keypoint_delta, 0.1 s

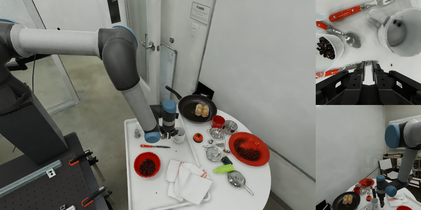R 65 913 610, 1 100 0, 95 -1 -30, 13. Camera 1019, 0 71 70, 100 0 0

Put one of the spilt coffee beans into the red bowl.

R540548457502500501492501500
